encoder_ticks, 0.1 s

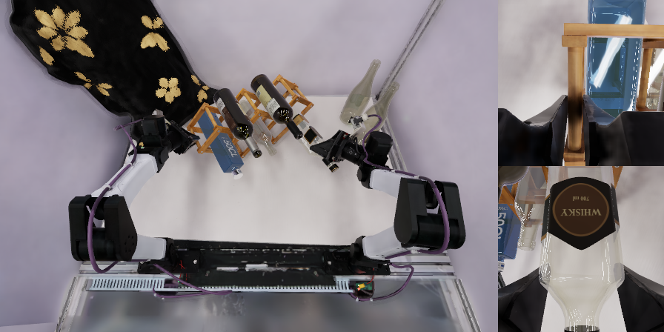R joints -7 88 35 33 -50 31, 366 -204 142, 68 70 -22, 37 -59 -72, 65. L joints 0 82 51 -6 13 -50, 398 239 158, 78 -23 -58, 33 -63 70, 13. Camera -111 13 854, 49 3 -87, 1 -100 -3
1967,3053,2442,2424,1477,2402,65,2043,2980,2632,1981,2195,1484,13

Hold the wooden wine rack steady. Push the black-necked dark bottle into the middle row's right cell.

1976,3069,2467,2439,1500,2419,24,2044,2980,2631,1985,2188,1484,0
